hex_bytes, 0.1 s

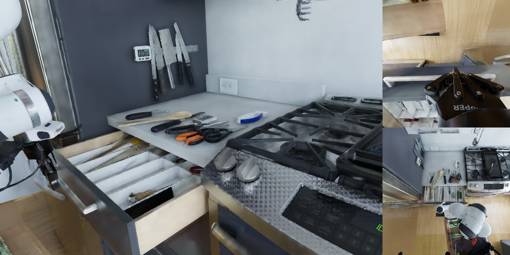R -450 409 705, 9 99 9, -65 -1 76, 0. Camera 321, -2 33 94, 100 7 0

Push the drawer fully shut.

7507FF8198007F3804FF2
